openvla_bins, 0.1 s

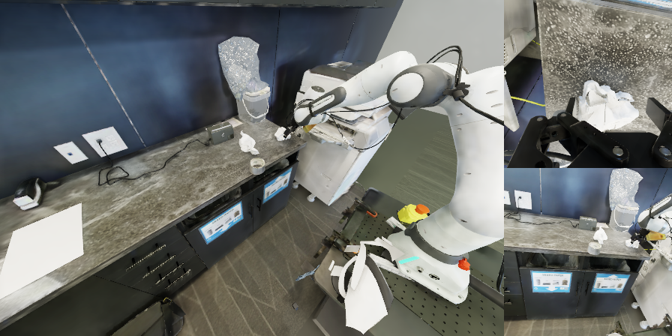R 245 -226 1060, -22 46 86, -68 56 -47, 88. Camera 637, 0 -71 -70

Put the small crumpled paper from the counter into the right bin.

127 130 131 128 128 128 255
